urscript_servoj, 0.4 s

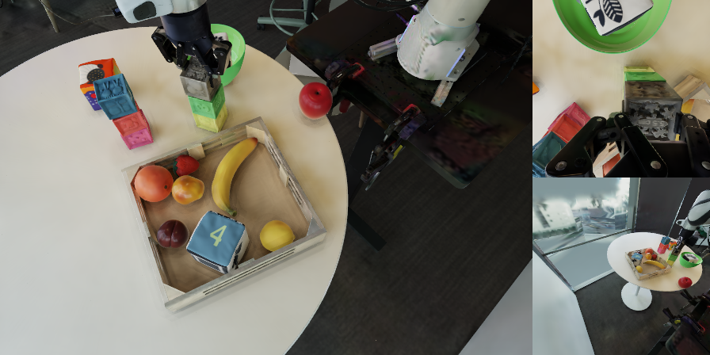R joints -16 13 -6 -122 3 134 -53, 529 -205 141, -1 1 -100, -50 87 2, 49. Camera 747 234 648, -30 -34 -89, -75 66 0
servoj([-0.2736, 0.2340, -0.1053, -2.1264, 0.0578, 2.3355, -0.9167])
rq_move(114)

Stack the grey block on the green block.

servoj([-0.2712, 0.2221, -0.1049, -2.1559, 0.0636, 2.3773, -0.9017])
rq_move(229)
